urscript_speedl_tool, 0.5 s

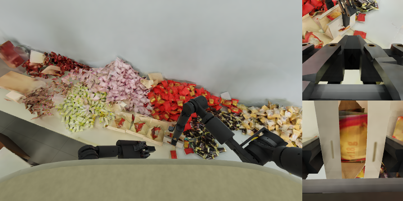R 156 816 352, -5 100 1, 35 1 94, 60. L 10 716 246, 72 64 25, 33 0 -94, 0. Base. Camera 865, 1 77 64, 100 -1 0

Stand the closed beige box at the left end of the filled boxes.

speedl(in_tool([0.000, 0.000, -0.010, 0.00, 0.00, 0.00]), a=5) # right
rq_move(70) # right
speedl(in_tool([0.000, 0.000, 0.000, 0.00, 0.00, 0.00]), a=5) # left
rq_move(255) # left
set_base([0.000, 0.000, 0.000])
